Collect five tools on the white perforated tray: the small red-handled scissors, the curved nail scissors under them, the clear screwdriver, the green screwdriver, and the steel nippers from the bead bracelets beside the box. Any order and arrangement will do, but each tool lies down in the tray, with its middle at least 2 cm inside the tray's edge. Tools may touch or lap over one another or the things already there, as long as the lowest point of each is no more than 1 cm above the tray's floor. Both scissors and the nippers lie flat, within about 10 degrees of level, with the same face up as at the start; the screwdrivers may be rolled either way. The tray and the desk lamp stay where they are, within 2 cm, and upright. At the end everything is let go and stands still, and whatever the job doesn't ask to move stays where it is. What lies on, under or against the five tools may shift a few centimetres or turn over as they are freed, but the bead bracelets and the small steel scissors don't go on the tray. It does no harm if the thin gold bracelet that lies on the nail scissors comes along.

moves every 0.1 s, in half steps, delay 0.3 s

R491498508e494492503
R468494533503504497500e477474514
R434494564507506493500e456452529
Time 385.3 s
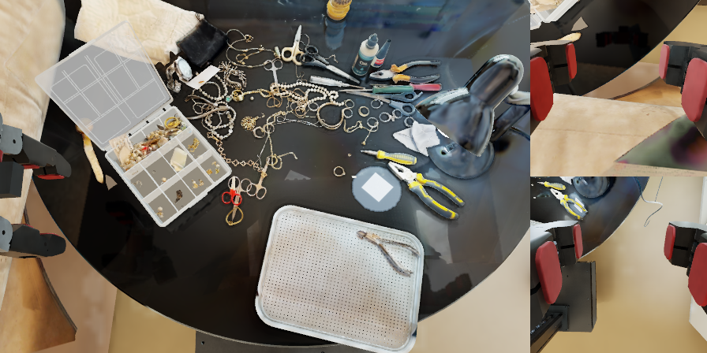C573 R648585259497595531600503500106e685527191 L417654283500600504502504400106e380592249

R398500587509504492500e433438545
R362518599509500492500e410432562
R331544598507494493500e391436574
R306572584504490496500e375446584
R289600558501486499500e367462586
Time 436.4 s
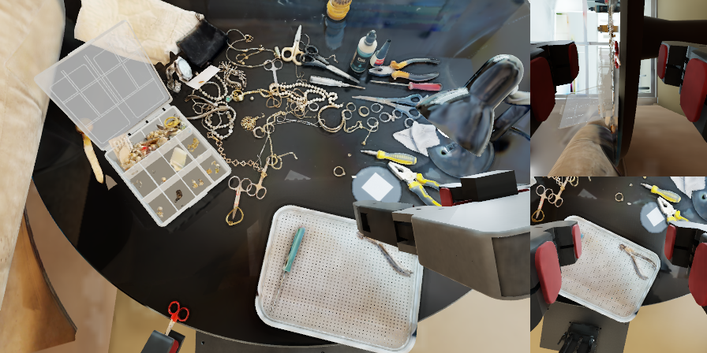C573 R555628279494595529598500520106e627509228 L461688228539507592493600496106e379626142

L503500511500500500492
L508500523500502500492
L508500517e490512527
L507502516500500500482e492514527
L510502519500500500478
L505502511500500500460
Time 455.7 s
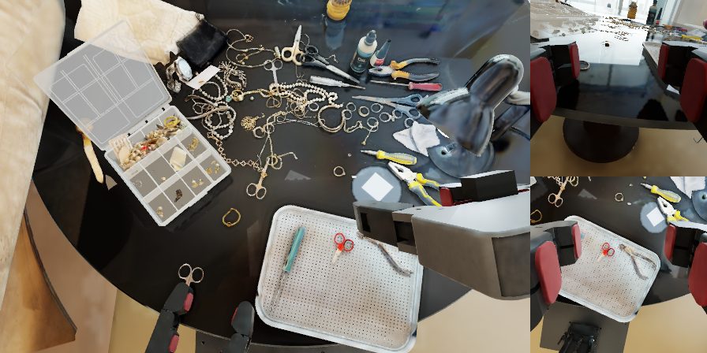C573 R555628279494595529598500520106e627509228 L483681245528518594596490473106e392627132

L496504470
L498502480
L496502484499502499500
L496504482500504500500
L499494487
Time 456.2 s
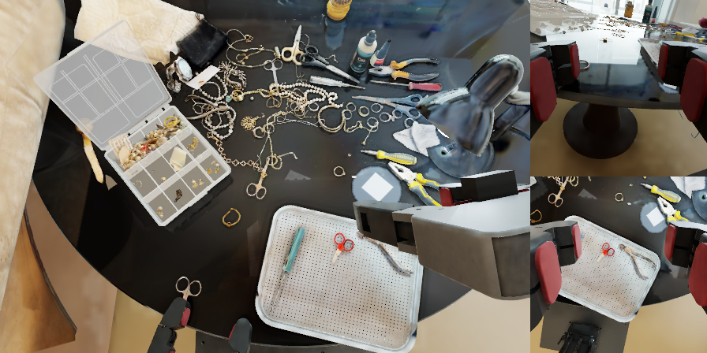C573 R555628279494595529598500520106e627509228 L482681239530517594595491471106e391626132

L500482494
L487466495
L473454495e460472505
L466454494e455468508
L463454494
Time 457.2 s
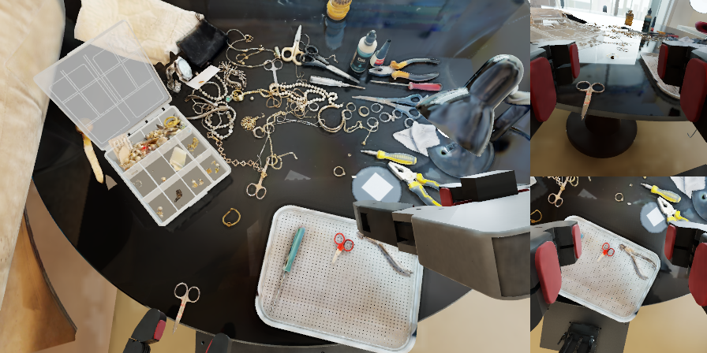C573 R555628279494595529598500520106e627509228 L474669234532518593595490470106e379616133

hold
L493508493501502501500
L486514488504504504500
L485516487507504504500
L486512491506504503500
L487514493503502503500
L486518491504502504500
L486522491507504504500e495518518
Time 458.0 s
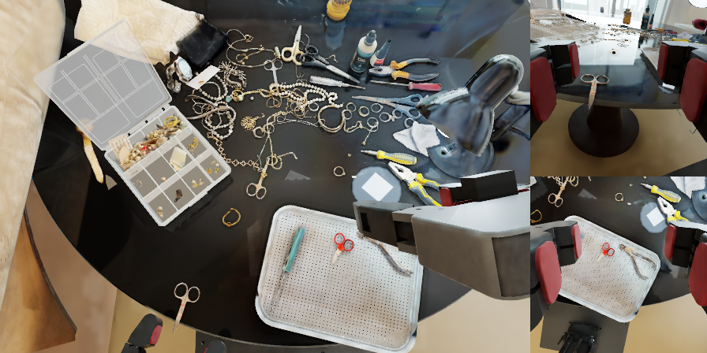C573 R555628279494595529598500520106e627509228 L471672232533517593594493467106e377617134

L486520491506504503500e495520521
L483516494506502503500
L486516494506502503500
L490514496
L493512498503500503500
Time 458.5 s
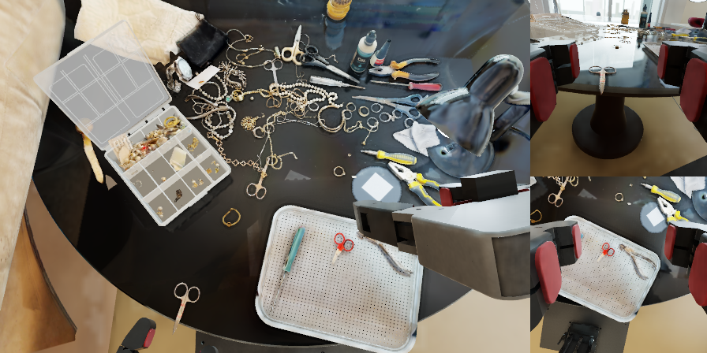C573 R555628279494595529598500520106e627509228 L467677229536513592593498464106e376620138

L494514500
L494514500503500500500e504518516
L494512500e502520517
L496512501503500503500
L496510501
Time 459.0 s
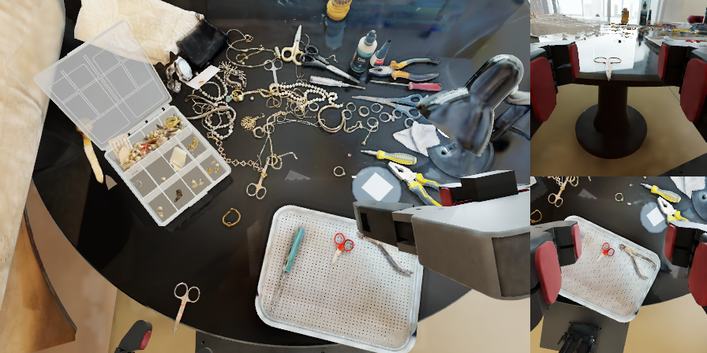C573 R555628279494595529598500520106e627509228 L465681228536511592593501463106e377622139

L494508500
L496508498503500500500
L497508500
L499506501
L499504501
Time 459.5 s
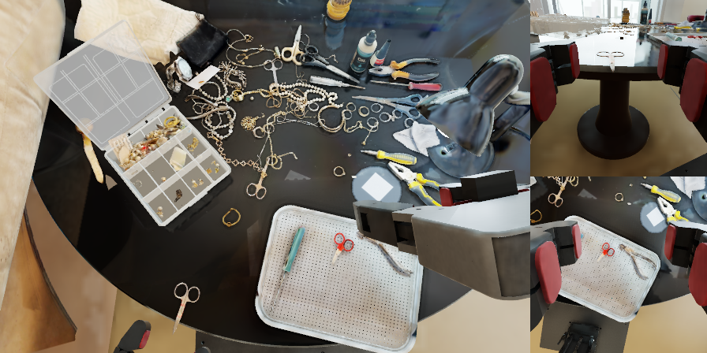C573 R555628279494595529598500520106e627509228 L464684228536510593593503463106e378625141

L497504500
L497504500501502501500
L499506499e500510511
L500504500
L499502501
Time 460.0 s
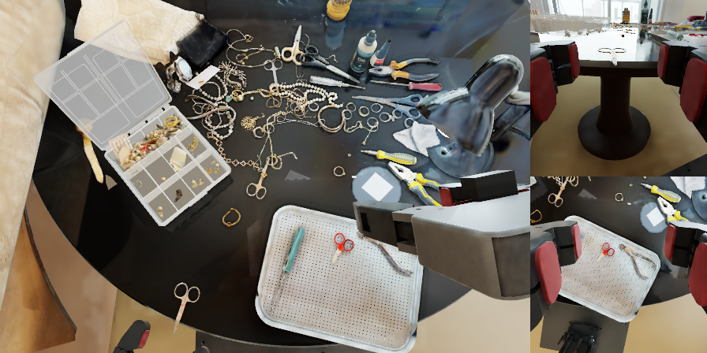C573 R555628279494595529598500520106e627509228 L463686228536510593593503463106e379626142

L497504500
L497506500503500500500
L497504500
L499502501
L500504500
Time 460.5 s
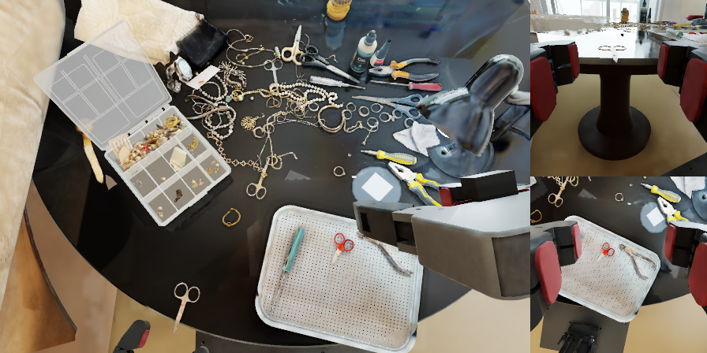C573 R555628279494595529598500520106e627509228 L463687228537509592593504462106e379627143

L499504499
L497504500
L499502501517502544500
L500500500534506584500
L500498500539508596500e503500497
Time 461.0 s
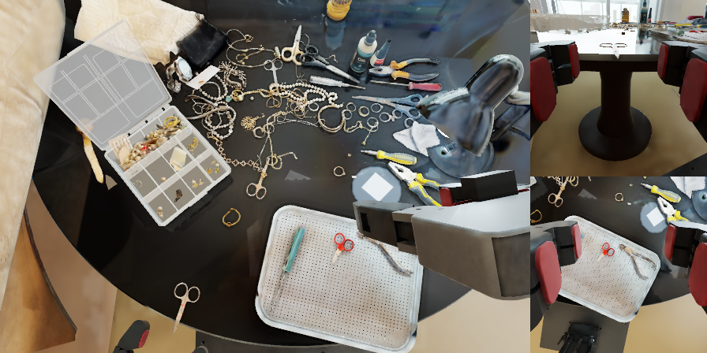C573 R555628279494595529598500520106e627509228 L462689228537508593593505463106e380628143

L503500497538508594500e500502503
L500500500539508596500
L500500500539508596500
L500500500538508594500
L501500499539508596500e499500501
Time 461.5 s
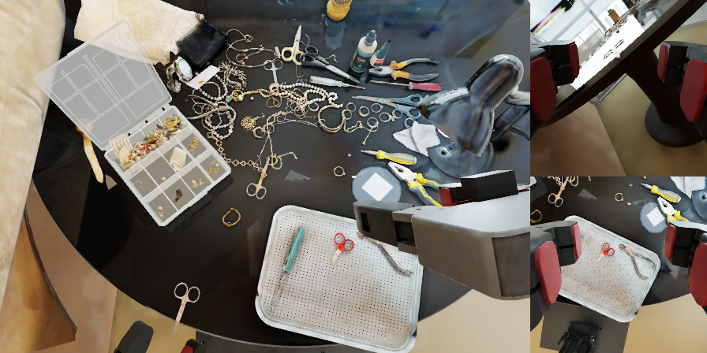C573 R555628279494595529598500520106e627509228 L462688229536507593558577472106e381628142

L501500499522504554500e495508513
L497500503504500513500
hold
hold
hold
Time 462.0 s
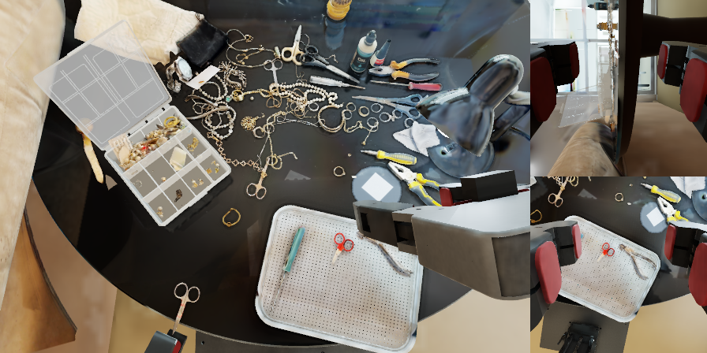C573 R555628279494595529598500520106e627509228 L462689228537507593492600495106e382627140

hold
L505500511501500499491
L509500521501500499491
L507500519
L507500516500500500483e490514527
L508500520500500500477e488516531
L504500513500500500460
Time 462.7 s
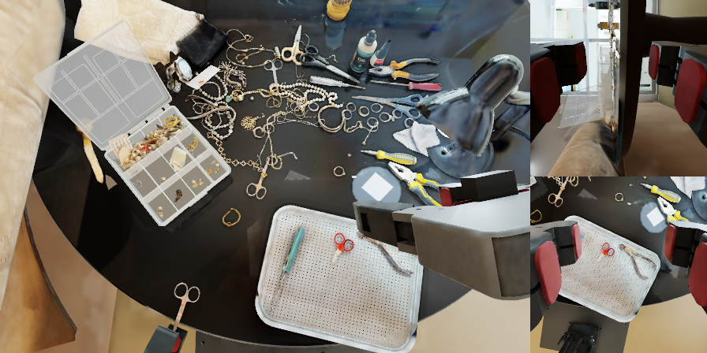C573 R555628279494595529598500520106e627509228 L462689231537506593493600496092e382628141

L500500503500500500460
L501498501500500500479
L500500500500500500478
hold
hold
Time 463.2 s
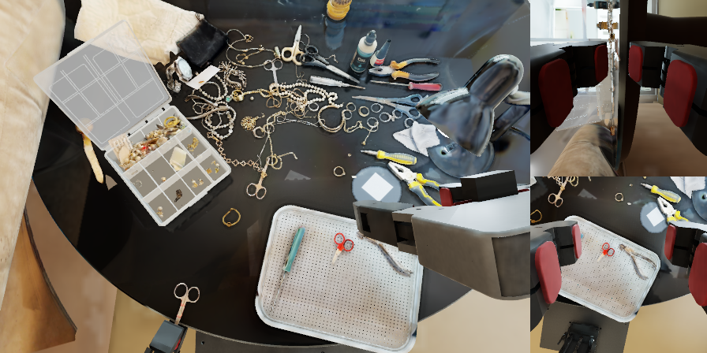C573 R555628279494595529598500520106e627509228 L464689234537507593493600496018e380630145

hold
hold
hold
L500492500
L500484500
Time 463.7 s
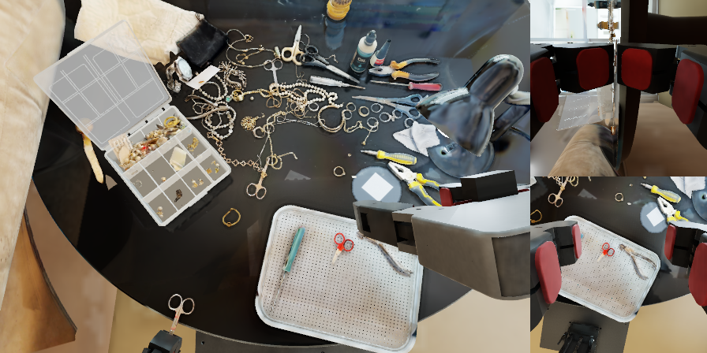C573 R555628279494595529598500520106e627509228 L464689234537507593493600496002e380630145

L501468499
L500454500
L499444499
L500440497
L501466499484498460500
L500492500466494419500
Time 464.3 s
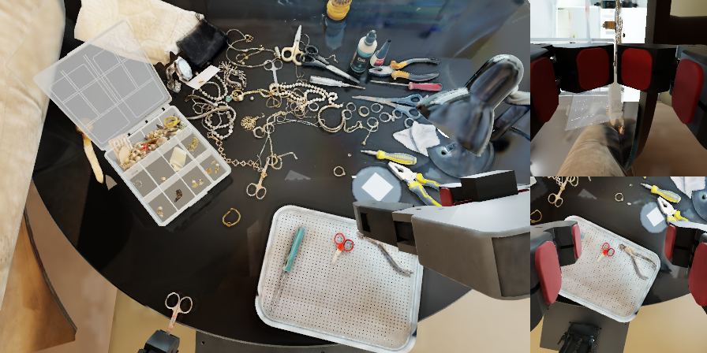C573 R555628279494595529598500520106e627509228 L464680235537506593493600497002e377626145

L500500500461492404500
L497500503462492403500e501500499
L499500501461492402500e500494492
L500500500461494404500
L524462505478496446500
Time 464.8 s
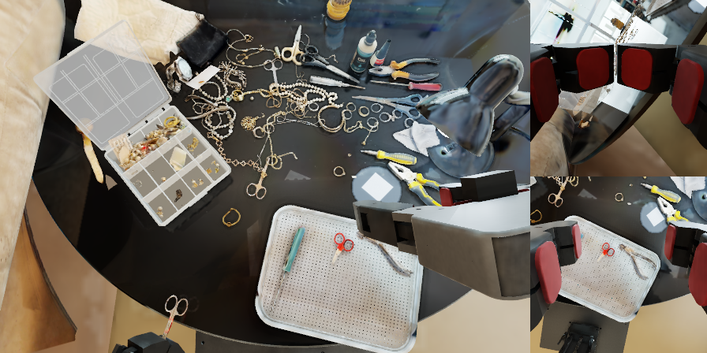C573 R555628279494595529598500520106e627509228 L464674234537507593548584475002e373624147

L546424511495498489500e501470463
L531448506e502472465
L510488499
hold
hold
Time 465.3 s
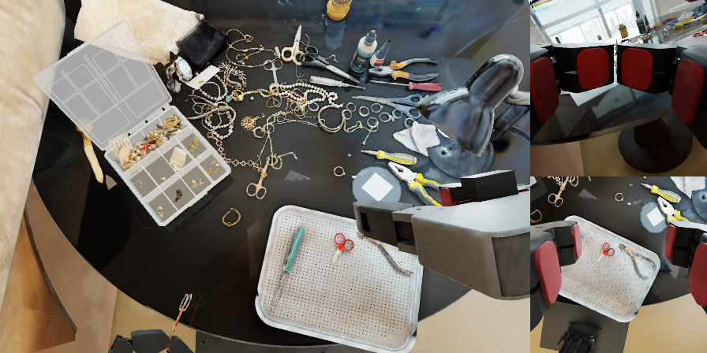C573 R555628279494595529598500520106e627509228 L469666235536507593583542464002e373622145

hold
L511502500e504502496
L544502502497502503500e520504481
L581498506494504508500e538502461
L607488511494506511500e555502447
L618478517495508513500e566500442
L611468526498508513500e573496443
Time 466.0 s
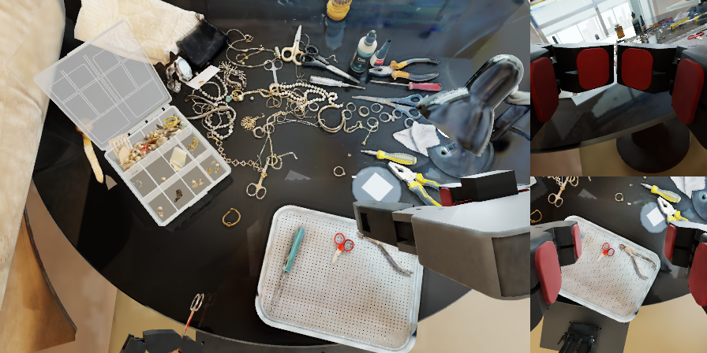C573 R555628279494595529598500520106e627509228 L476665236537509592582544463002e376621140

L596464530500510511500e567494452
L572466528501508510500e554494464
L542476518501504507500e537496478
L514490509e516498490
hold
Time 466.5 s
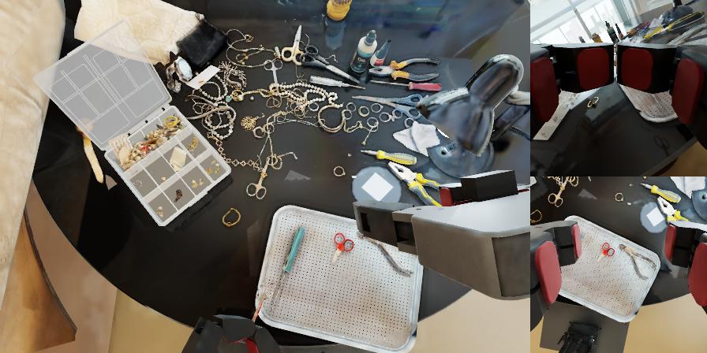C573 R555628279494595529598500520106e627509228 L504657241542516589574551456002e392621127

hold
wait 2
L508512506499500501500e508506500
L528542520490502504500e531514498
L554568534483508505500e554524495
L577570543482512501500e569530500
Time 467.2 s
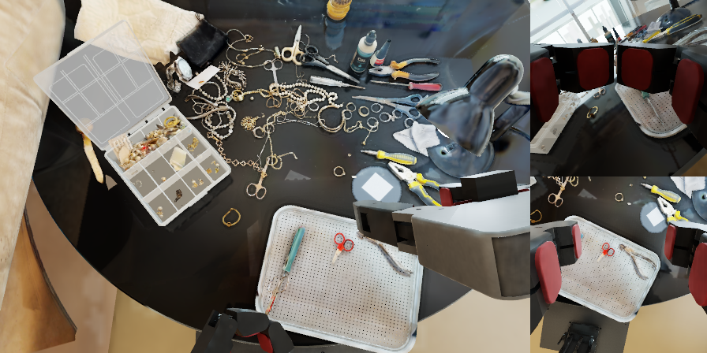C573 R555628279494595529598500520106e627509228 L507655243543516589572553456002e396621124

L588546543485512495500e576532504
L581520536489512491500e568526507
L552502525495508491500e542516507
L521498510e517506503
L504500502
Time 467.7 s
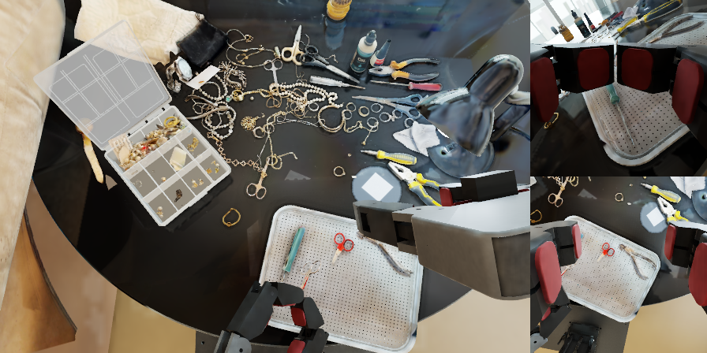C573 R555628279494595529598500520106e627509228 L525669252550528582567547443002e411627124

hold
hold
hold
L500512500497500503500
L500524500496500504500
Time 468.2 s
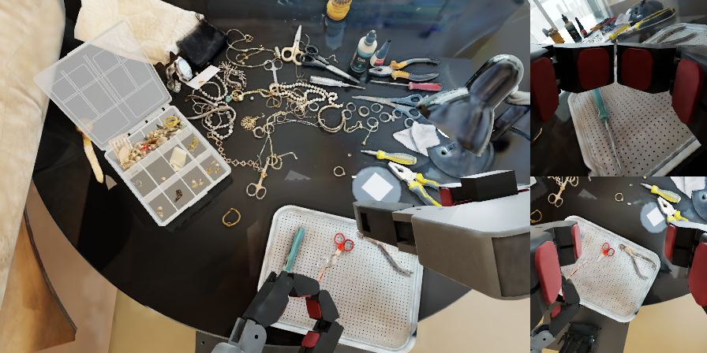C573 R555628279494595529598500520106e627509228 L529669254553527580567545441002e416629125

L500520500
L500520500497500503500
L499526501496500504500e526486486
L499516501e520488489
L500510497
L500510500
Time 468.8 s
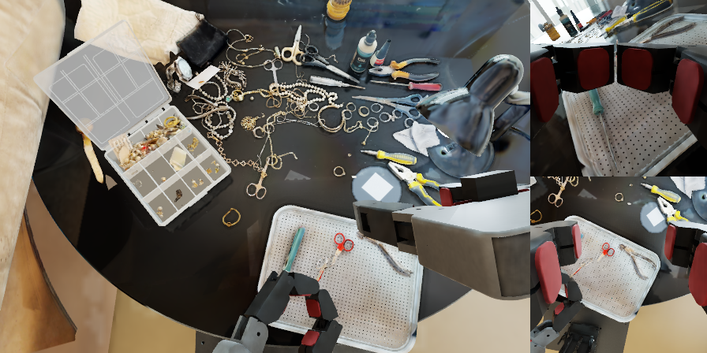C573 R555628279494595529598500520106e627509228 L530674255552531579566545439002e419628124

L501504501500500500540
L500498500500500500540
L500492500500500500540
L500490500500500500540
L500486500503500497540
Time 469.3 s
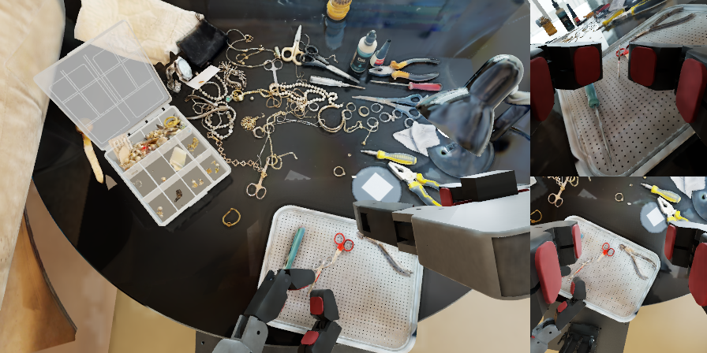C573 R555628279494595529598500520106e627509228 L529676255552532579565545439025e421627123

L500480500507500496532
L500474500503498489540
L500470500499496482508
L500466500495494477500
L500462500495492474500e486506508
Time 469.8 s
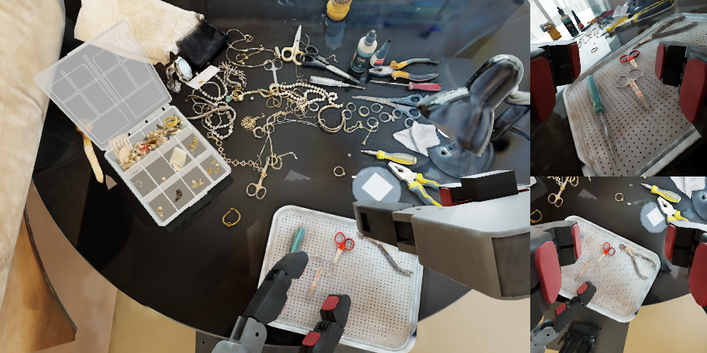C573 R555628279494595529598500520106e627509228 L529672255552529580567544440103e418628124

L500478500497496486500
L499494501
hold
hold
hold
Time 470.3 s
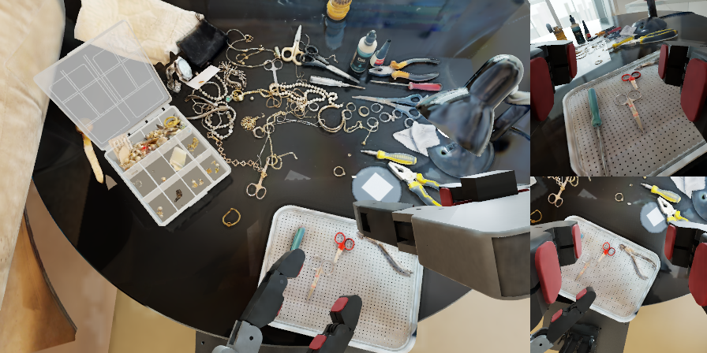C573 R555628279494595529598500520106e627509228 L530665255553522582576530442106e413631127

L487504501497498497500e493500501
L453512503494490494500e473496504
L414516508492482489500e449494507
L381512512490476484500e430490514
L364504514493472481500e422486520
L360494516496472479500e422484522
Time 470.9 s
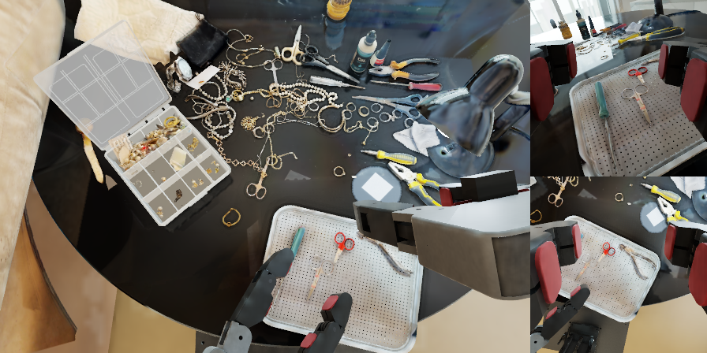C573 R555628279494595529598500520106e627509228 L523666255550523584579526445106e409630128

L375482514499476479500e429484524
L399478511502482482500e442486523
L438484507503490489500e463490516
L477492502e487496507
hold
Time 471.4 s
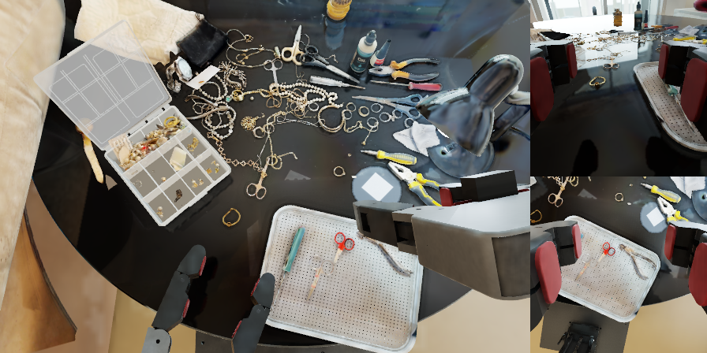C573 R555628279494595529598500520106e627509228 L489665259533519592593508465106e391627133

hold
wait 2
R498500504e498502504
R491504517501498501500e497508514
R482508531504494502500e495514524
R474512545507492502500e494522534
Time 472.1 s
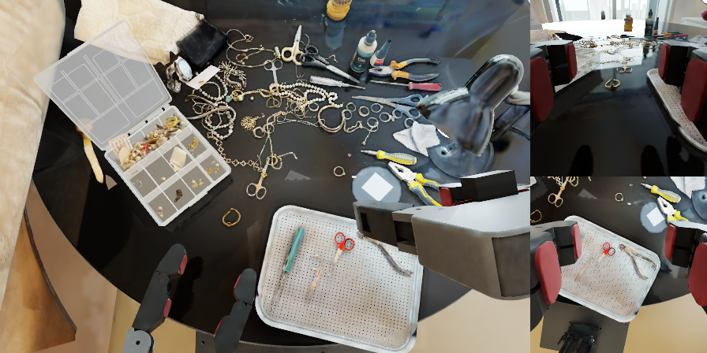C573 R555628279494595529598500520106e627509228 L483664260531517594595505468106e387626135

R466518557508490503500e492530544
R458520566510488504500e493538551
R450524573511486503500e490546556
R443528577513484505500e490554559
R436532578513482507500e492562561
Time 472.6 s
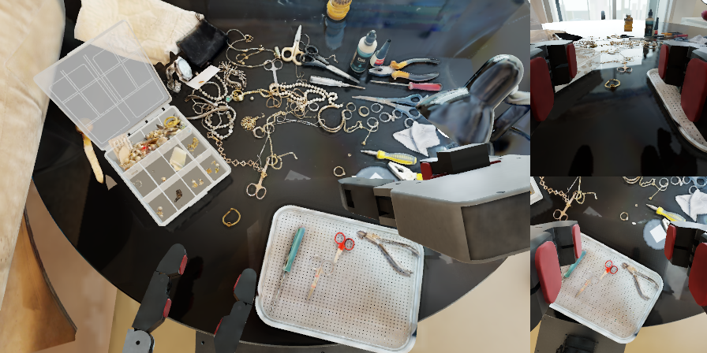C573 R549631291490593534597501526106e626515237 L483664260531517594595505468106e387626135

R432534579514482509500e492568561
R428534575515482507500e489576558
R425538566515482507500e488584556
R425538561515482510500e489586549
R427536554515484510500e491588542
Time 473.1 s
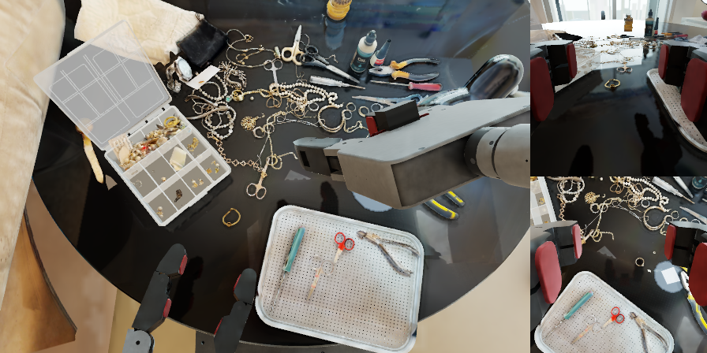C573 R533639312479588543591502540106e624530252 L483664260531517594595505468106e387626135

R428536547517486509500e488590537
R431536541515486507500e488590531
R437530533514486509500e491586522
R443528524514488509500e495582515
R449526519513490507500e493576510
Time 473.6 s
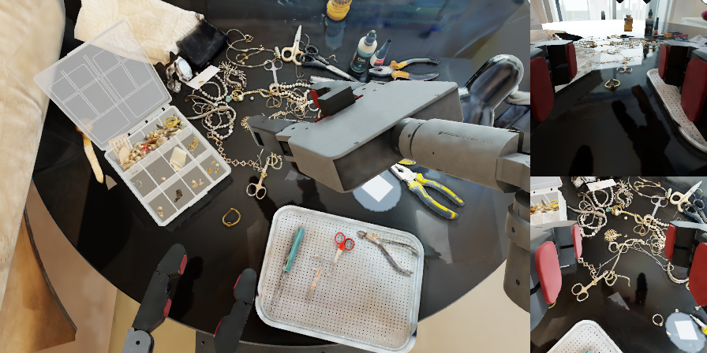C573 R513648327465578551584503554106e621553263 L483664260531517594595505468106e387626135

R454522513511490506500e494568506
R464518509510492504500e494556503
R474514505507494504500e497546500
R480510502506496503500e497534500
R487506501e497518500
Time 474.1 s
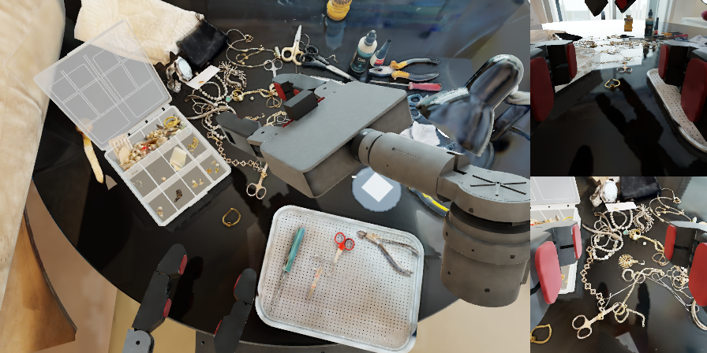C573 R499655332454569556578502562106e619573267 L483664260531517594595505468106e387626135

R496500501e500506500
hold
hold
hold
hold
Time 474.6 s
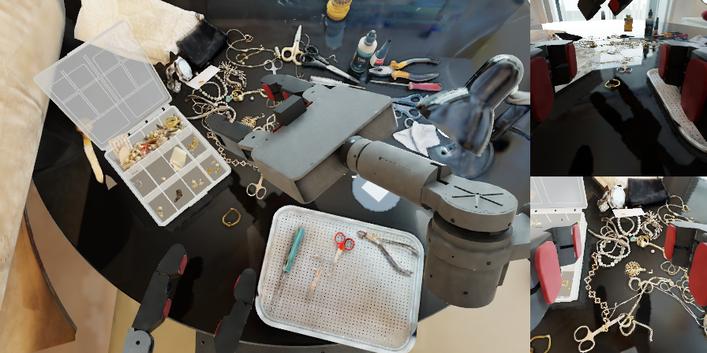C573 R495656333451566557576501565106e618580267 L483664260531517594595505468106e387626135

R493504501500500503500e500506500
R473514507497498508500e496518498
R449526513493498515500e487530495
R433534520491498520500e479540492
R425538525491498522500e475548491
R425542525491496525500e473554487
R427542523492496527500e473554484
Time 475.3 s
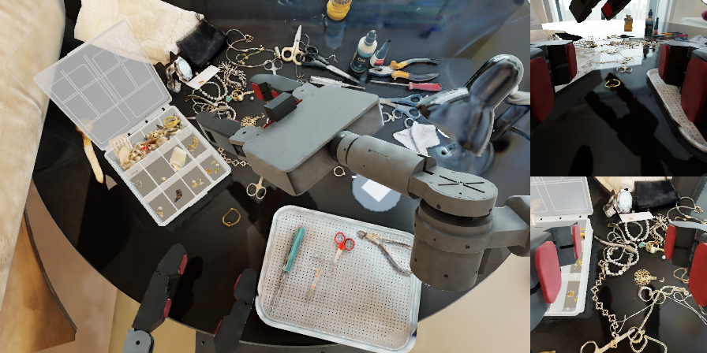C573 R488660335446564554576509565106e616584266 L483664260531517594595505468106e387626135

R439538523494496525500e472552482
R453530523497498523500e475548480
R466526519498498518500e478542483
R476520509500498514500e483530486
R487512504500500508500e492518491
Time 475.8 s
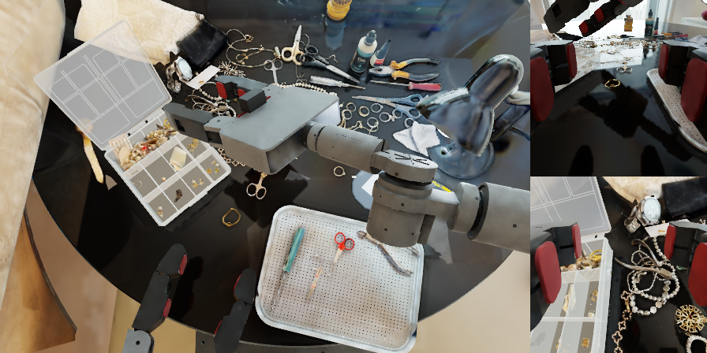C573 R472669342432555549570528565106e610596263 L483664260531517594595505468106e387626135

R493504498e496506496
hold
hold
hold
hold
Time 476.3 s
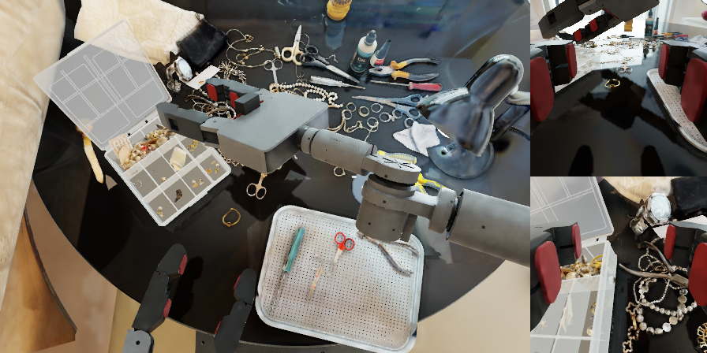C573 R466674345427548548566536566106e606603260 L483664260531517594595505468106e387626135

R500502500
R499502501
R499504501501498499500
hold
R499502501
R499504501
R499504501
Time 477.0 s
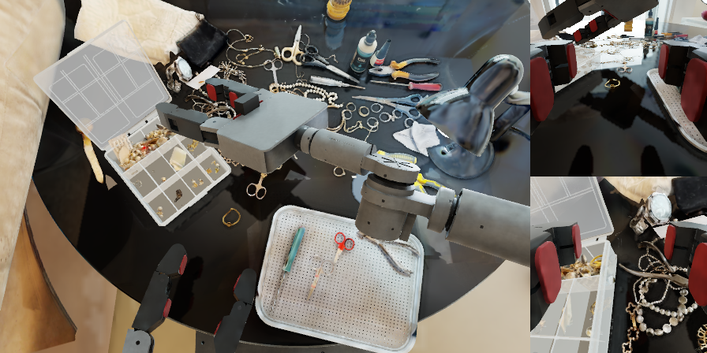C573 R466675345426548548566536566106e605603260 L483664260531517594595505468106e387626135

R499504501
R499504501e497512494
R500504500e499514493
R500504500
R500506500
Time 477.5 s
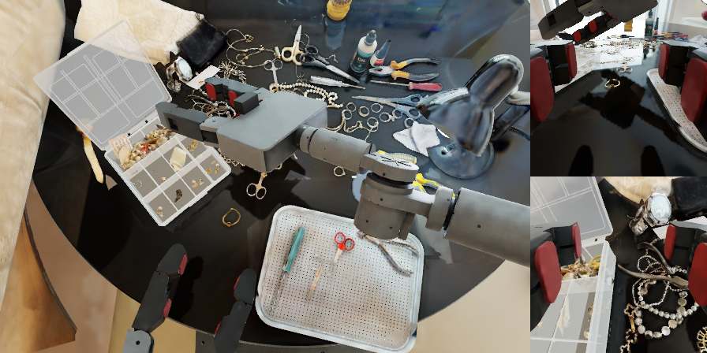C573 R465675345426547548566535567106e605603259 L483664260531517594595505468106e387626135

R500506500
R500504500
R500504500
R500506503
R500506503
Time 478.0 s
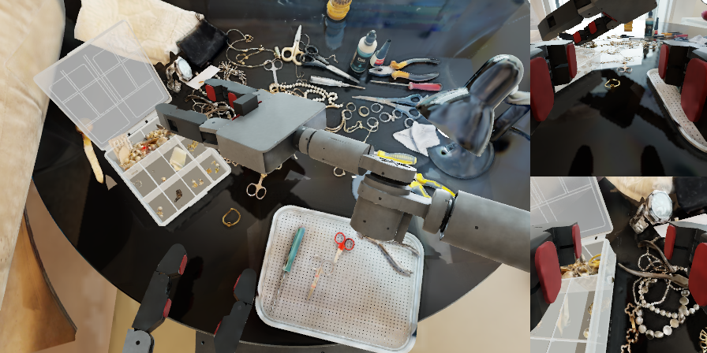C573 R465676345426548548566536566106e604605258 L483664260531517594595505468106e387626135

hold
R500504500
R500506500
R500500500
R500500500
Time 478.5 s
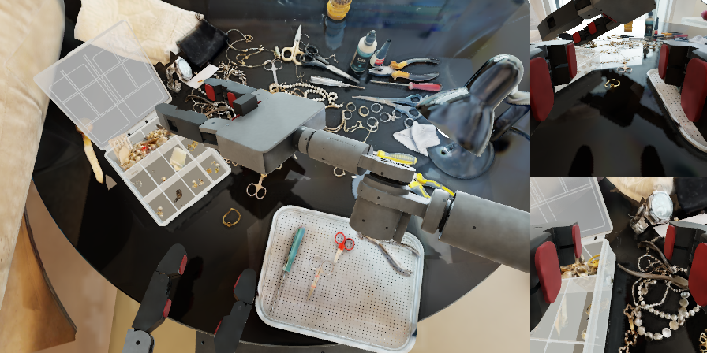C573 R465676346426547548565535567106e604605258 L483664260531517594595505468106e387626135

hold
hold
R498500507
R498496513
R495496518
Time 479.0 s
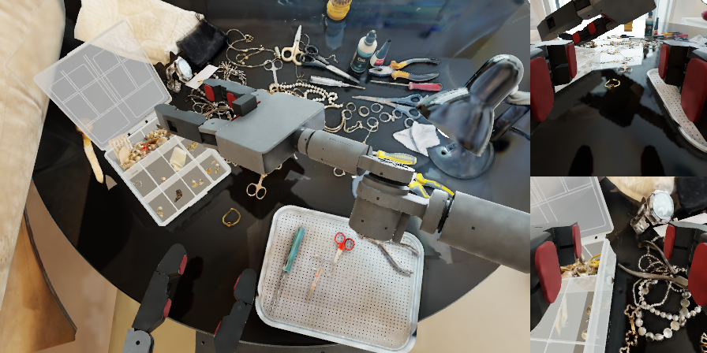C573 R465677345426547548565535567106e603604258 L483664260531517594595505468106e387626135

R494498523
R491494517
R490494513
R496486507
R497474500
